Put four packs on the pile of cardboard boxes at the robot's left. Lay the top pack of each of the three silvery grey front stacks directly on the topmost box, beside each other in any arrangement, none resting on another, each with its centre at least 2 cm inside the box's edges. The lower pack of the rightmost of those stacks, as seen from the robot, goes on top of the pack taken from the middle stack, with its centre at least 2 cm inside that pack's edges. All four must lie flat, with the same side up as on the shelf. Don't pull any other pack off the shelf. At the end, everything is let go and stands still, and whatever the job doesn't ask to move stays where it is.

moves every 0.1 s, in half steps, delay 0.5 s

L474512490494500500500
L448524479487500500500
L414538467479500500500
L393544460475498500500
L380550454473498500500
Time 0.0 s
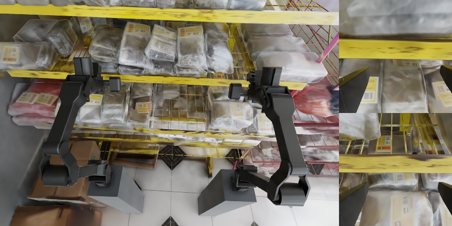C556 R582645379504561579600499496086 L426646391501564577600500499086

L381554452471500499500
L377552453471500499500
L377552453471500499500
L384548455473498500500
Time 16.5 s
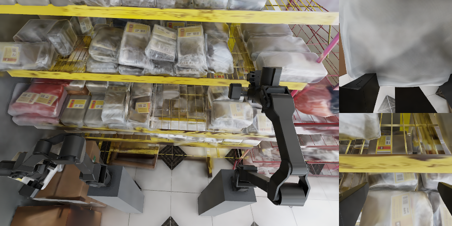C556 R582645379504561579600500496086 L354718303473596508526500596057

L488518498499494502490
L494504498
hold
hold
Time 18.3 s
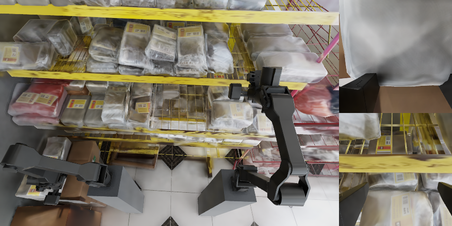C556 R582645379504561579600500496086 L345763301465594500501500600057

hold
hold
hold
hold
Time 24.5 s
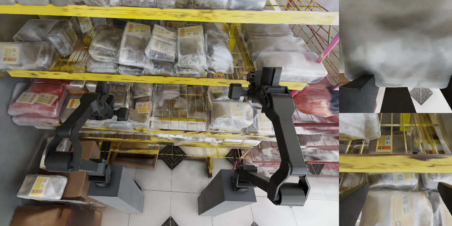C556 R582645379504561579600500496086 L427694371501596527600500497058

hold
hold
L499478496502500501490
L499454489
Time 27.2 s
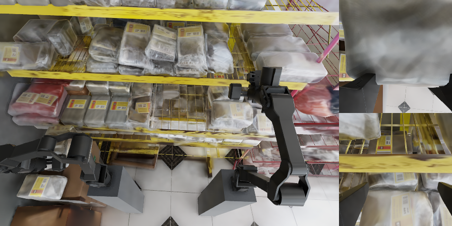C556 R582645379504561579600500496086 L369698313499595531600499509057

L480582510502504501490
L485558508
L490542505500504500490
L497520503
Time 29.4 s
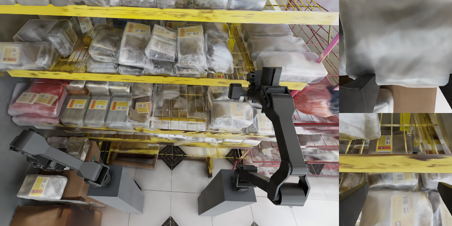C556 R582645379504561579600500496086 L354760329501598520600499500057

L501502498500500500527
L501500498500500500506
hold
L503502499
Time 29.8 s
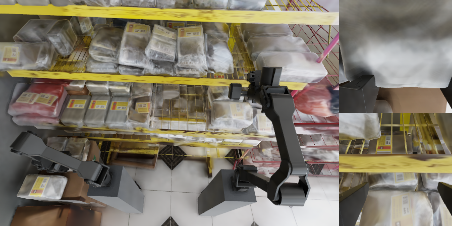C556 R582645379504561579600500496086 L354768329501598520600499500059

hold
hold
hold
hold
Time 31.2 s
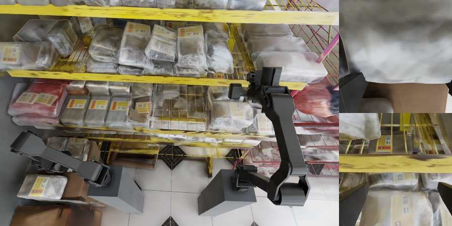C556 R582645379504561579600500496086 L354765328501598519600499500086

L572380525511500499500
L579384529511502499500
L577384529511502499500
L578384531511500499500
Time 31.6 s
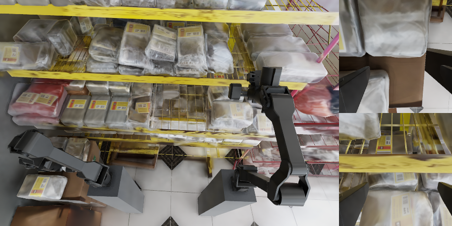C556 R582645379504561579600500496086 L358742324501598520600500499086

L580386534511500499500
L589396545511502499500
L595406551511502499500
L600424563511500499500
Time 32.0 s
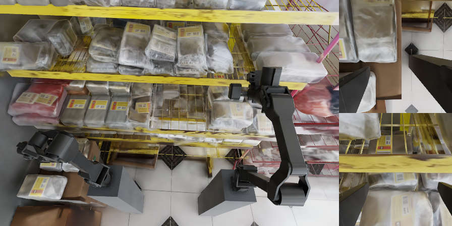C556 R582645379504561579600500496086 L374715330501596528600499498086

L605438573511500499500
L608458584513500500500
L606474588510500501500
L599488586511500499500
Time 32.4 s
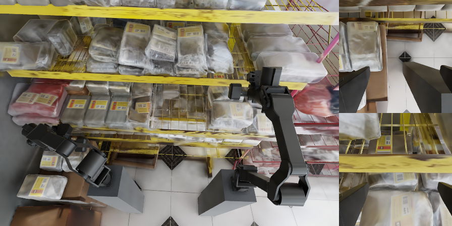C556 R582645379504561579600500496086 L391694339502594534600499497086

L592494581509500499500
L565498560506500500500
L546498542
L519500521
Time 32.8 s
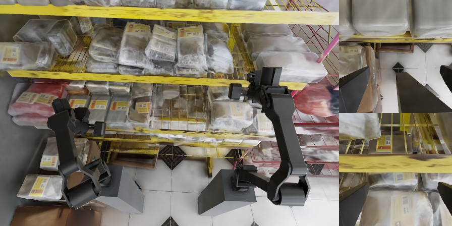C556 R582645379504561579600500496086 L413684355502591541600499496086

L508500507
hold
hold
hold
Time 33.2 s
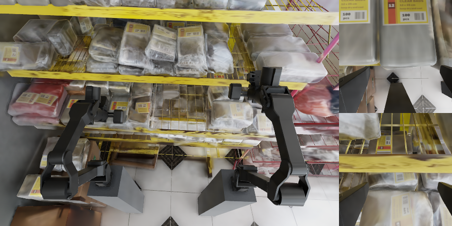C556 R582645379504561579600500496086 L426684368502590545600500496086

hold
L502526507
L504550514499500497500
L503576516494498498500
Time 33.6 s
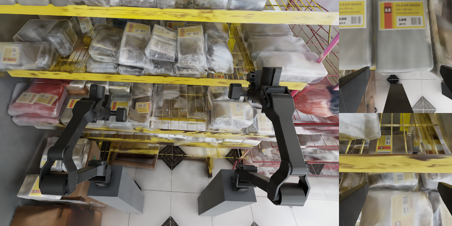C556 R582645379504561579600500496086 L427684369501589545600500496086

L502586520
L505584525496500501500
L506576529496500501500
L505548531
L502526532
L500510519500500500460
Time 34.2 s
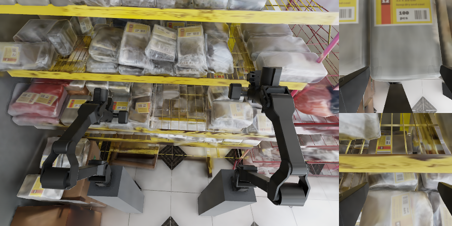C556 R582645379504561579600500496086 L428695371502590543600500497086

L499502508500498500460
L500500500500500500460
L502500501500500500460
L501500498498500499460
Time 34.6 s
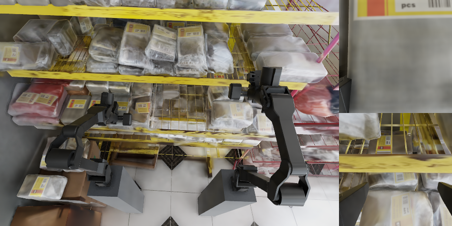C556 R582645379504561579600500496086 L429708378502591541600500497086

L500500500500500500460
hold
hold
hold
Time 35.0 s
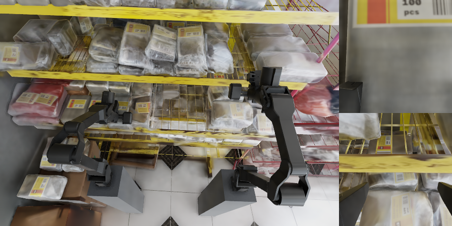C556 R582645379504561579600500496086 L429708379501591541600500497064

hold
L500476494
L499452489
L498426487
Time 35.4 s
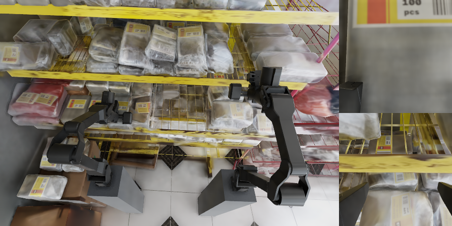C556 R582645379504561579600500496086 L429708379501591541600500497063

L499410489
L492406472502496501490
L482410457
L464434428500490500490
L447452408502482501490
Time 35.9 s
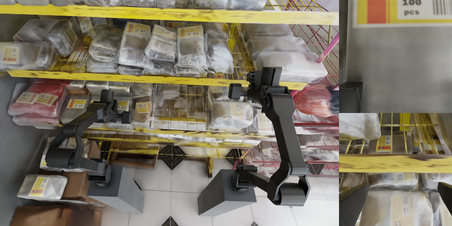C556 R582645379504561579600500496086 L429703377501592539600500497063

L437474394502480501490
L434482391502480501490
L424494396500478500490
L416504400502474501490
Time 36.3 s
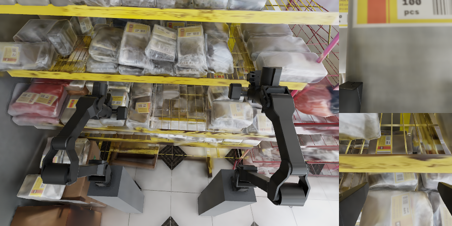C556 R582645379504561579600500496086 L426686370500592540600500500063

L408518414502472501490
L403530423502472501490
L400538437502472501490
L400544445502472501490
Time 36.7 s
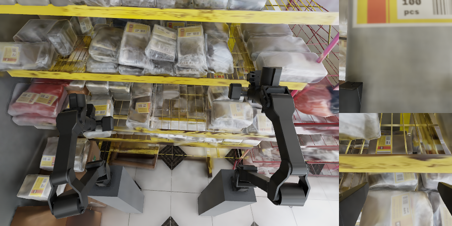C556 R582645379504561579600500496086 L411680346493592539599500516063

L413540456500476500490
L425534464502480501490
L447524475502486501490
L462516482502490501490
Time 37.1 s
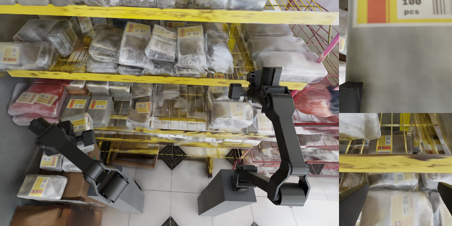C556 R582645379504561579600500496086 L395685331487591538595500533063

L482506492
L492500499
L497498503
hold
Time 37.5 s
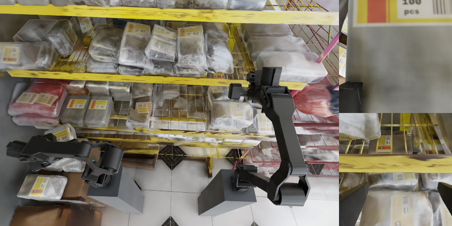C556 R582645379504561579600500496086 L377693322481591536587499549063

hold
hold
L487508494499490502490
L477516486499482502490
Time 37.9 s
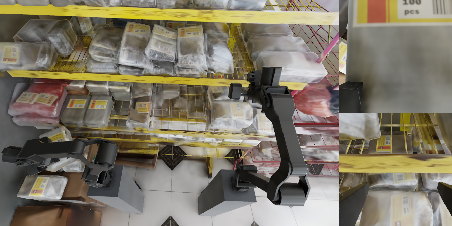C556 R582645379504561579600500496086 L375694321481591536586499550063

L463532478500470500490
L454540473500462500490
L449544469500456500490
L446544466500454500490
L446548466500454500490
L446548466500454500490
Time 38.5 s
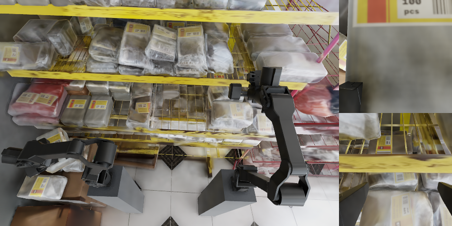C556 R582645379504561579600500496086 L371697319476591534581499559063

L446548466499454502490
L445548468499456502490
L447550469500456500490
L446550470500458500490
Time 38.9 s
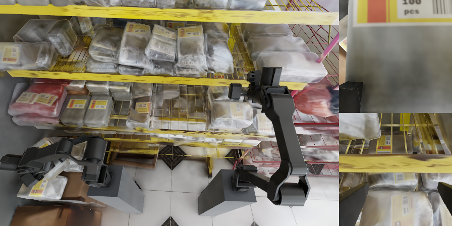C556 R582645379504561579600500496086 L360707312467591524558499581063

L448558473500460500490
L446564479499462502490
L452572487499472502490
L455574496499480502490
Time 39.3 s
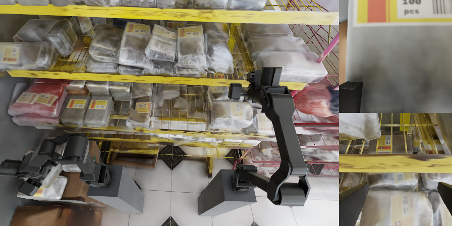C556 R582645379504561579600500496086 L349717306461591513531500595063

L471564499500490500490
L486552498500494500490
L496542499
L498534499
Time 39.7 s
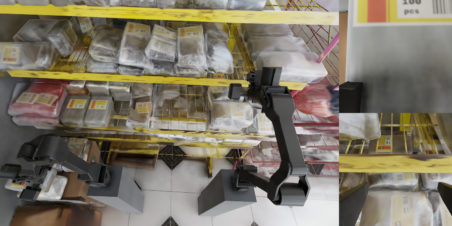C556 R582645379504561579600500496086 L340728301459591503508500600063

L500518500499500502523
L501506498498500499523
L505504497499500497522
L503502499
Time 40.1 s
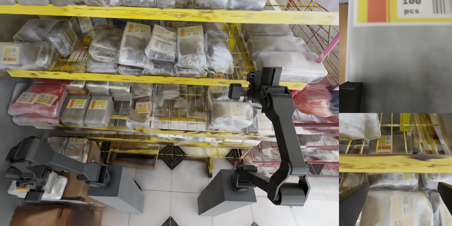C556 R582645379504561579600500496086 L336740301459591501501500600063

L504502499
L504502499
L503502499
hold
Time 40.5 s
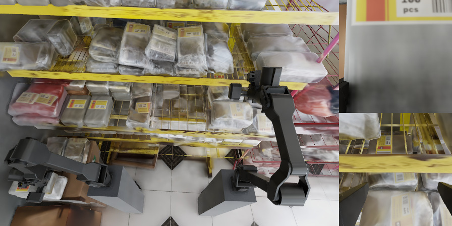C556 R582645379504561579600500496086 L335743301458591501501500600085

hold
hold
hold
hold
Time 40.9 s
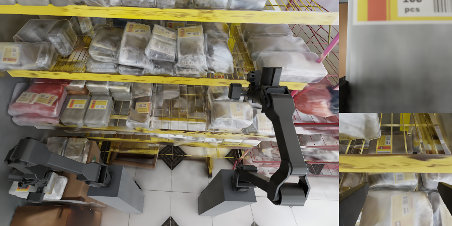C556 R582645379504561579600500496086 L335743301458591501501500600086

L508476501
L515454498
L526424498
L534406498
L540392498501498503500
L542388499501498504500
L542398499501500504500
L536408499
L525434500501500504500
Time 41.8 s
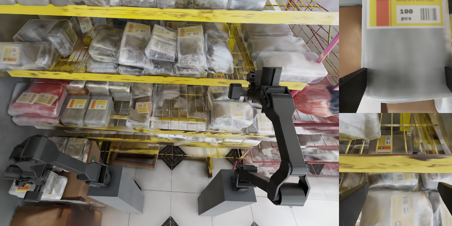C556 R582645379504561579600500496086 L338732301458591500501500600086

L517454499
L509478499
L503492499
hold
